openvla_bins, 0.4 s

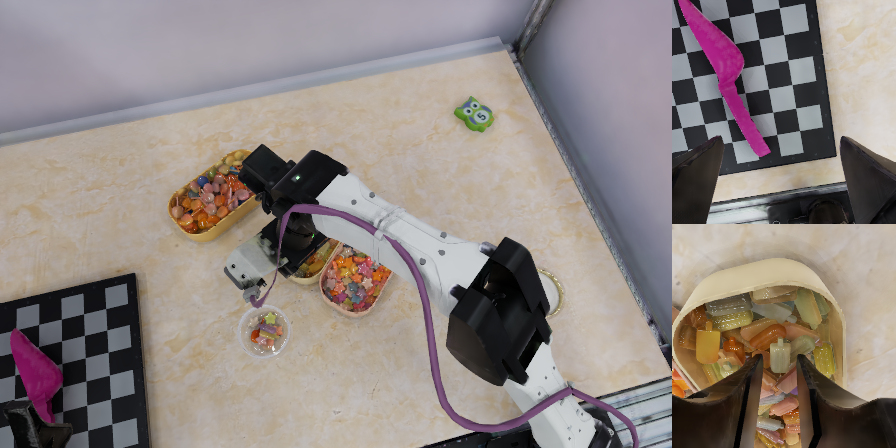R -60 31 735, -24 43 87, -71 -69 14, 24. L -357 237 486, -5 -29 96, 100 -8 3, 85. Camera 740, 1 -37 -93

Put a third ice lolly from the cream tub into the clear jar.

128 129 131 128 128 128 75 128 128 128 128 128 128 255
